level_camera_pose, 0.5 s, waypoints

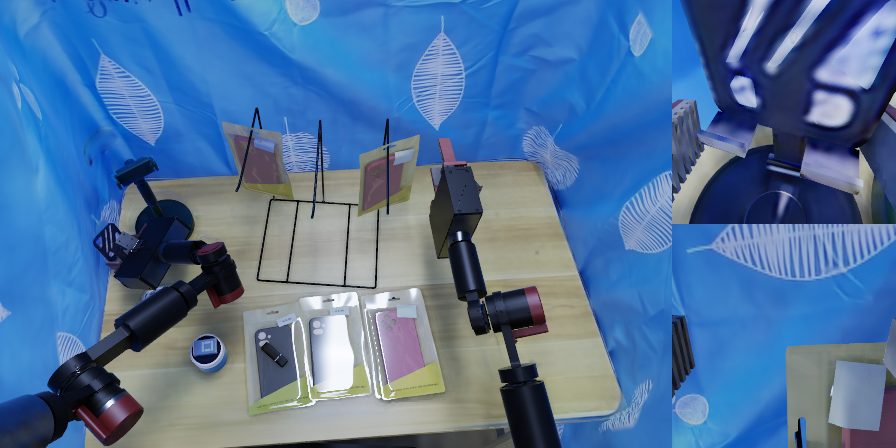R 183 711 553, -7 3 100, -1 100 -3, 70. L -442 939 491, -78 55 29, 34 0 94, 58. Camera 1005, 0 86 51, 100 0 0
R546678388493503600499600497070 L389735373422555529534500594058

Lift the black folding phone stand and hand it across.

R546678388493503600499600497069 L391729372421555528534501594017
